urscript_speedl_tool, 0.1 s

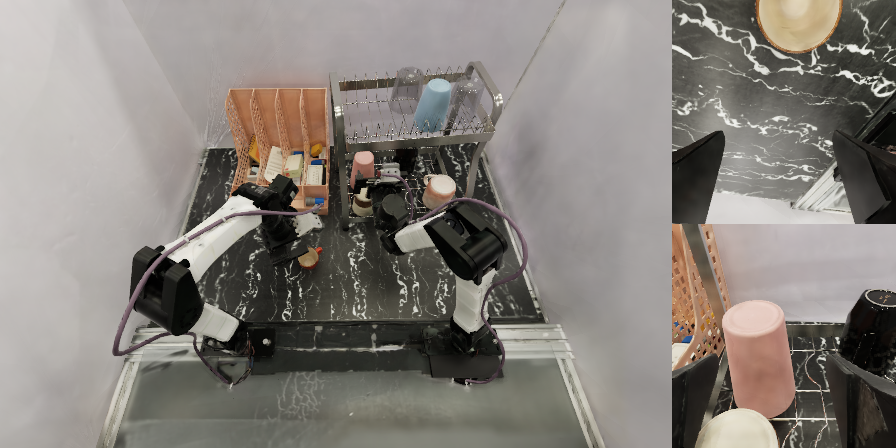R 99 670 586, -8 -18 98, 100 3 8, 88. L -181 729 354, 14 99 5, 35 0 -94, 88. Camera 849, -2 86 51, 100 3 0

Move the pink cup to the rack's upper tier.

speedl(in_tool([-0.012, -0.023, 0.012, 0.04, 0.01, 0.00]), a=5) # right
rq_move(0) # right
speedl(in_tool([0.000, 0.000, 0.000, 0.00, 0.00, 0.00]), a=5) # left
rq_move(1) # left
